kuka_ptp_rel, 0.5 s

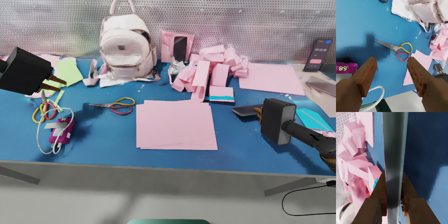R joints 4 41 132 111 -28 -58 38, 614 -360 45, 80 14 -59, -58 -10 -81, 9. L joints -45 33 29 -96 -120 48 -50, 643 401 162, 30 -49 -82, 31 -76 57, 34. Base. Head 0 57. Camera 237 1 586, 57 1 -82, 1 -100 0

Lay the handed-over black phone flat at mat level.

R: PTP_REL {A1 -0.77, A2 0.23, A3 0.02, A4 -0.99, A5 -0.90, A6 -0.02, A7 1.11}
R: GRIP(0.0)
L: PTP_REL {A1 -2.33, A2 2.91, A3 10.41, A4 8.57, A5 14.15, A6 5.71, A7 -0.68}
L: GRIP(33.8)
